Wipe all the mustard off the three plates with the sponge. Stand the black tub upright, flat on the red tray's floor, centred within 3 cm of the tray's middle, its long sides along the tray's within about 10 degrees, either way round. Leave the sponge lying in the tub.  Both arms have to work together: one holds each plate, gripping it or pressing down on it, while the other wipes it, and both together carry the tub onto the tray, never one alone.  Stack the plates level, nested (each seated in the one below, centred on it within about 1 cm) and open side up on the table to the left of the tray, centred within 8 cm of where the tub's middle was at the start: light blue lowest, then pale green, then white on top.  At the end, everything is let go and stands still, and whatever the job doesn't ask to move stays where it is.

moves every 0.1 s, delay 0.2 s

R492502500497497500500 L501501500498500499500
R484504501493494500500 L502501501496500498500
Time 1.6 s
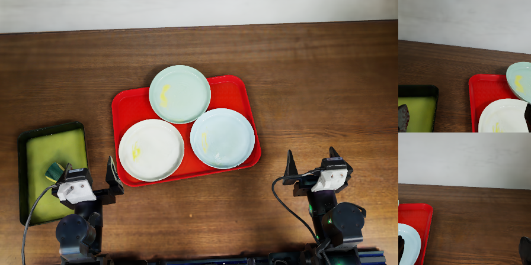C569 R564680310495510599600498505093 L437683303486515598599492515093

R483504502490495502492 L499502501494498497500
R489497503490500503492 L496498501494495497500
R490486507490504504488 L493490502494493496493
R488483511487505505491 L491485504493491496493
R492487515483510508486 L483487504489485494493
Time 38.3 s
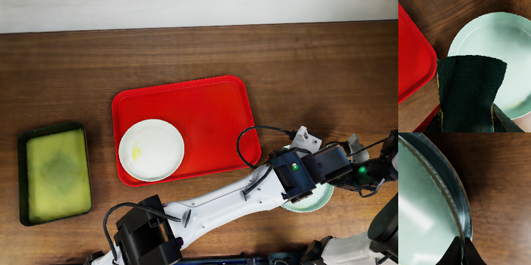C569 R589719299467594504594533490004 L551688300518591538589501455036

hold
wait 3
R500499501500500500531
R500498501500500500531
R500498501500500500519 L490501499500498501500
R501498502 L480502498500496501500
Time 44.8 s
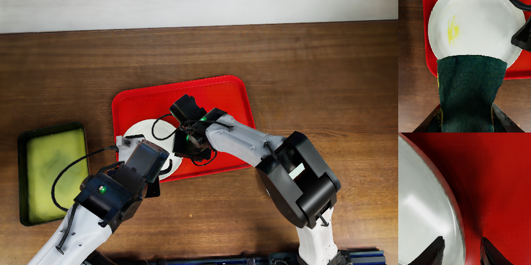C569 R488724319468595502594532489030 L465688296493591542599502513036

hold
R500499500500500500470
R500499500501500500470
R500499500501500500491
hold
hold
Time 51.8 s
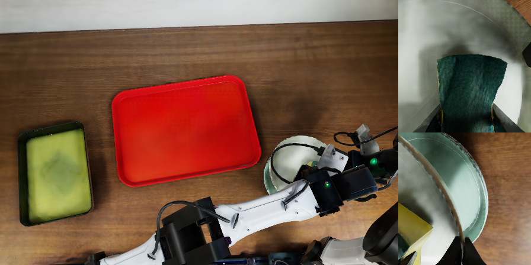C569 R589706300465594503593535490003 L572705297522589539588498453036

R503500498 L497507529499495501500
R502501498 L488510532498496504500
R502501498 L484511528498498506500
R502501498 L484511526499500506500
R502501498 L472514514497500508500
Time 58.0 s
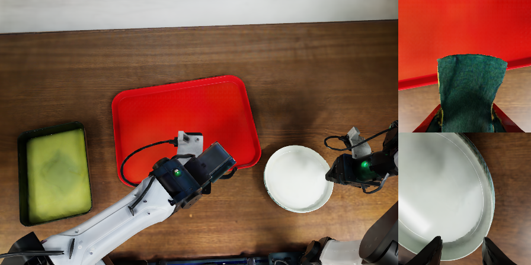C569 R583707299469595502595532498033 L486694299495592540600503507036

R443495501504499505500 L424504504504473498500
R444496505505501504500 L422505502503473499500
R444497505504502504500 L422506500502474500500
R446498504503505504505 L423507497500477501500
R448498504503506504505 L425509494498479501500
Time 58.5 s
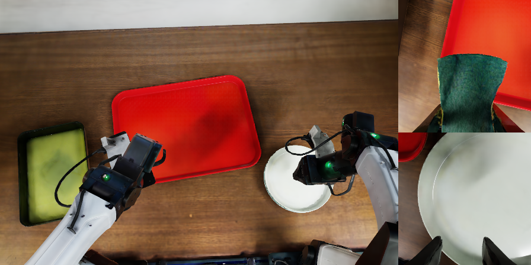C569 R560707300466594505593533512033 L451696300480590538588500548036

R448498505502508504500 L428510493496483500500
R447497505502509504500 L431511493495486499500
R448498506502510504500 L435512496495490498500
R450499507501510503500 L437515498494493498500
R452501509501511502500 L458532492491499494500
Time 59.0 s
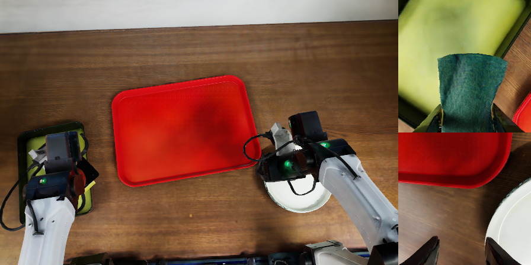C569 R539707303462592511592536516037 L421699296468591527567501575036

R453503511501511502500 L476546487488504491500
R452500515503512502500 L490550495492507494500
R451497519504511502500 L498550502497508497500
R448493523506511502505 L497535512503506501500
R447492525507511503505 L495525515506504502500
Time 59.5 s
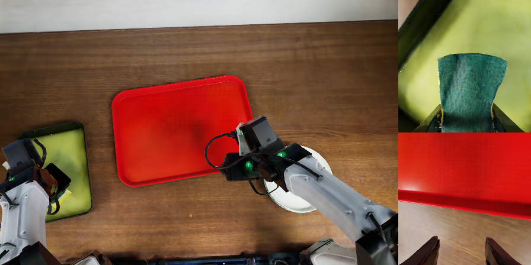C569 R514710306458589516590540514037 L404716293471595516563506578036

R446491524508510503500 L495519512505502502500
R446491525508510503500 L498517508503501501500
R445490525509509504500 L499511506502501500500
R444489525509509504500 L498505508503501501500
R444489524509508505500 L498502507503501500520
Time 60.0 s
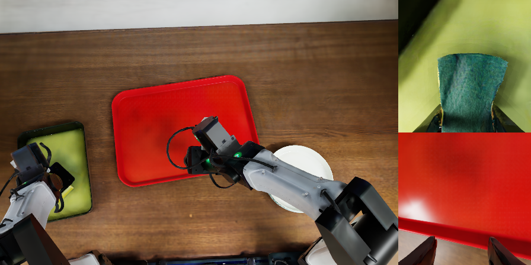C569 R493710311455586525589543514042 L401723298468592524564503576036

R443489524510508505500 L500504503501501499520
R444490522509508505505 L502505501499501499511
R444490521509507504505 L502504501
R444490521509507504500 L500496506502500500500
R444490521509506504500 L497488511504501501500
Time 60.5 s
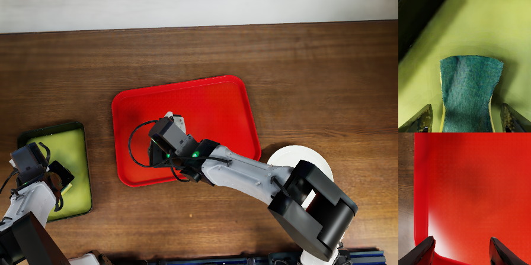C569 R467710318452580535588546515046 L400722300466590527564502576055

R446490520510506504500 L493472517507500503500
R447490519510505504500 L490455523511500505500
R451489518509505504500 L487442525513499506500
R454489518509505504500 L488439520511498504500
R465491516508506502500 L491458496504493498500
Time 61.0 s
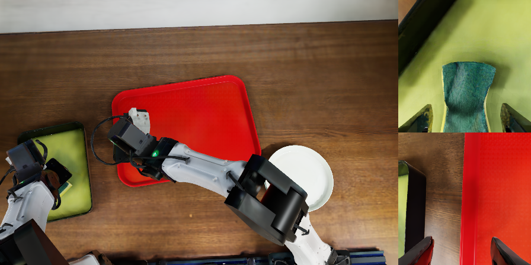C569 R447710323449575542586548518046 L399716301465589529565500576055

R473493513507506501500 L491474477500489494500
R476493511506505501500 L492487465500479489500
R475492511506505502500 L491490464503473487500
R473492510506504502500 L491490467508467485500
R473492508505503503500 L491489468510463485500
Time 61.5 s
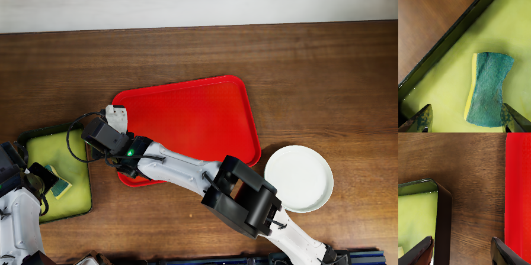C569 R433709327449571549585548520046 L398708291469593520553499585055

R483495505504503501500 L494490471511463484500
R493497503502503499500 L496491473511463483500
R498496503502503499500 L500491481510468484500
R497494504502503501500 L503491488510473485500
R497494503502503501500 L504491495509480488500
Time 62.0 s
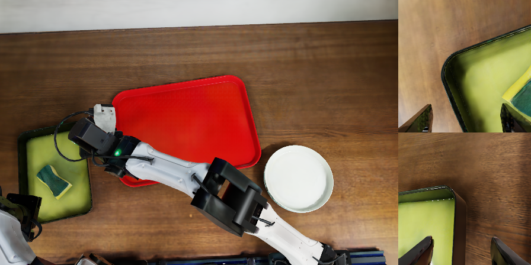C569 R427710328449570550585548520046 L398708271486598512500488599055

R497494503502503501500 L503491498508484490500
R497494504502503501500 L500491503506490494500
R497494503502503501500 L497491506505494498500
R497495502502503501500 L496492507503497500500
R498498501 L495492506503498500500
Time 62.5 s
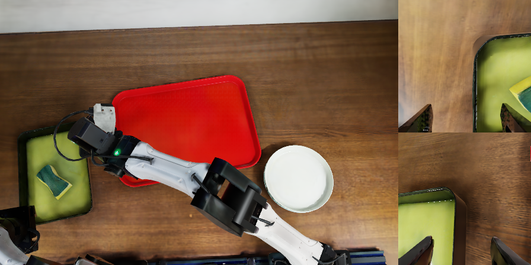C569 R427709329449569551585548520046 L401708268496599516480484597055

L495492505
L494492505
L494493505
L495495504
L498498502
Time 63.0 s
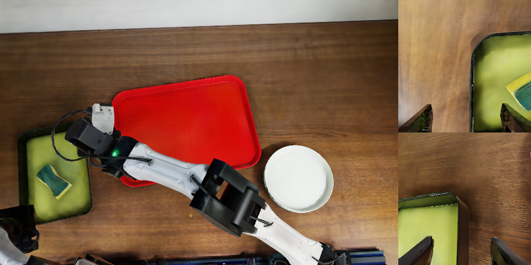C569 R426709329450568554586548519046 L401707268497598518479482596055

hold
hold
hold
hold
R497504499 L504506498498500498500
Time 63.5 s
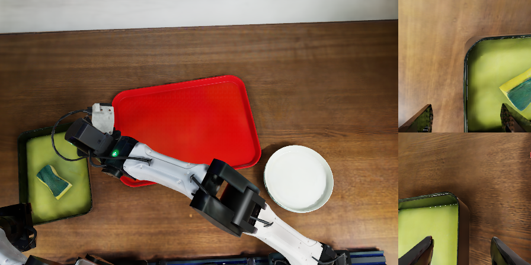C569 R426708329450568554586548519046 L400706269497598518478481596055

R494508498 L508512497497500496500
R490516497 L514523496496501494500
R487522495 L519532494495501492500
R486524495 L515536497496501494500
R487521496 L508533501498501498500
R489515498 L503527504499501501500
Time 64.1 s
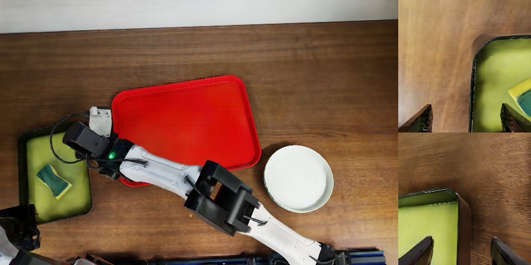C569 R422715328451569553586547519046 L402713269502599516476485596055

R490509499 L504524503499501501500
R493503500 L502518502499501501500
R496499500 L501512501500501502500
R497497500 L503509500
R498497501 L507508498
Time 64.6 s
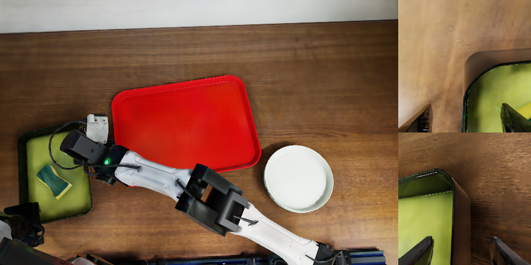C569 R420721327451569553586547519046 L398719272496598519477480595055

R498497501 L510509496498502499500
R498497501 L510509496498502499500
R499498500 L510508496498502498500
L509508497
L507506497
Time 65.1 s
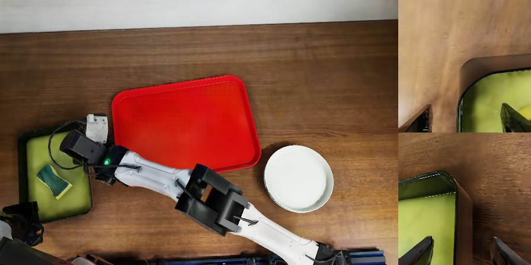C569 R419720328450569553586548519046 L398719272496598520477480595055

L505504498
L502502499
hold
hold
hold
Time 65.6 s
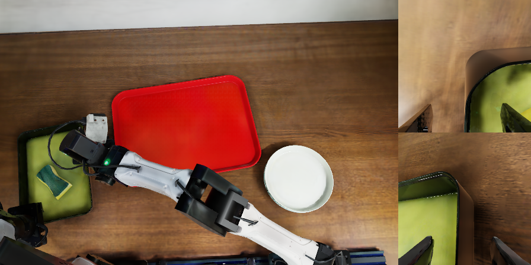C569 R419720328450568553586548519046 L400721272497598519477481596055

R500500500500500500494 L500500499499500501494
R500500500500500500494 L500500499499500500494
R500500500500500500487 L500500499500500500487
R500500500500500500487 L499500500500500500487
R500500500500500500487 L499500500500500500487
R500500500500500500487 L499500500500500500487
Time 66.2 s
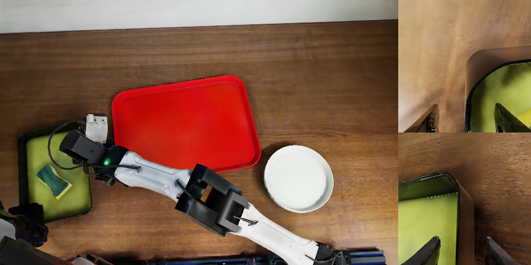C569 R419720328450568553586548519030 L400721272497598518478481596039

R500500500500500500487 L499500500500500500487
R500500500500500500488 L499499500500499500487
R500500500500500500492 L499499500500499501487
L499499500500499501489
L499499500500499500491
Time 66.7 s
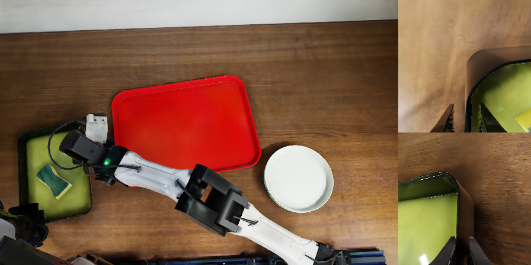C569 R419720328450568554586548519010 L400721272498598518478482596017

L499499500500499500494
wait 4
L499499501500500500504
hold
hold
hold
R499495500 L496494502501500502500
R498490500 L493490504502500503500
R495475502501500503500 L486478508504500507500
R491461504502500506500 L479466512506500510500
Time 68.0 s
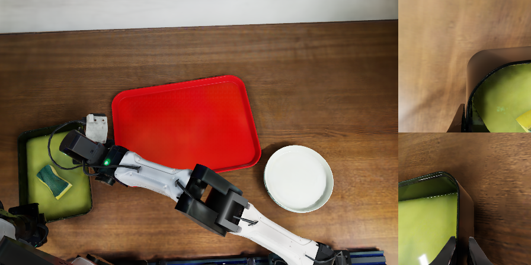C569 R419720328451568554586547519010 L400721271498598518478482596003

R490446506503501508500 L478455514507501511500
R491433508504502510500 L480449516507501510500
R506433509502504506500 L495455518505505505500
R521432510501505502500 L510463520504509500500
R542441511498510496500 L521475525503517497500
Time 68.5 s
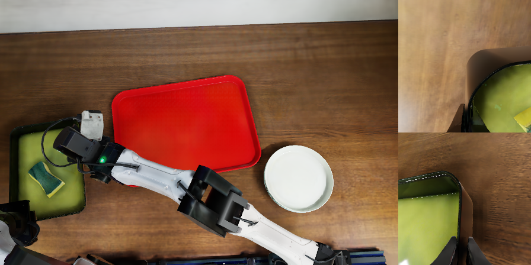C569 R418714327450569553586548518009 L397711272494598517481483597003

R555449510495513493500 L526483531504523497500
R563458507491517494495 L526489537505529498500
R563464504488519497495 L523492541506532499500
R564467501486521500495 L521493545507533500500
R565467499484522502500 L520494547507533500500
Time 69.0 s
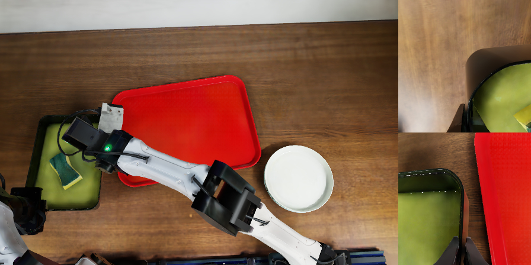C569 R442711328479583552596527496005 L408706280504599512506488599003

R565466497483523505500 L521492551508533500500
R565467496483524507504 L521492554508533501500
R562470494483524510500 L522492556508533501500
R560473492483524512500 L524493556508532501500
R557476489484524513500 L526493557508531501500
